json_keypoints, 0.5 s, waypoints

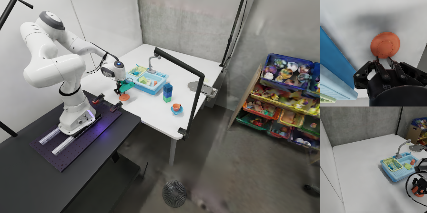R 404 75 19, 9 25 -96, -96 28 -1, 38. Camera -265 -733 848, 60 36 -71, 51 -86 -1
{"arm": {"points": [393.1, 44.6, 134.9, 431.4, 66.5, 19.6, 376.0, 82.7, 18.7]}}

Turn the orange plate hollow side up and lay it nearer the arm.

{"arm": {"points": [378.1, -18.2, 135.3, 414.7, 1.9, 19.1, 359.6, 20.1, 19.4]}}
